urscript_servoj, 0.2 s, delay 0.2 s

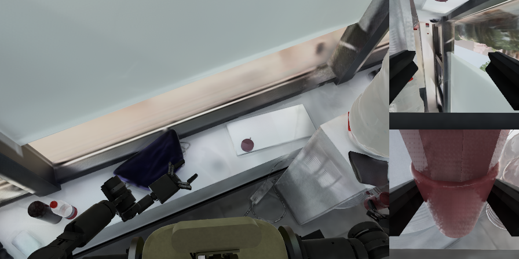R joints -123 20 37 -56 76 -63 19, 221 -766 161, 88 -11 -46, -12 -99 -1, 67. L joints -129 -110 -34 -46 0 93 -22, 428 49 207, 59 -80 -7, 81 59 0, 76. Camera -15 33 1518, 43 -1 -90, -7 -100 -2
servoj([-2.1508, 0.3523, 0.6376, -0.9836, 1.3342, -1.1075, 0.3355]) # right
rq_move(36) # right
servoj([-2.2531, -1.9214, -0.6002, -0.8050, 0.0041, 1.6282, -0.3808]) # left
rq_move(4) # left

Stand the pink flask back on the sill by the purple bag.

servoj([-2.2034, 0.3628, 0.6249, -0.9727, 1.3503, -1.1650, 0.3344]) # right
rq_move(79) # right
servoj([-2.2518, -1.9187, -0.5988, -0.8016, 0.0046, 1.6235, -0.3823]) # left
rq_move(0) # left
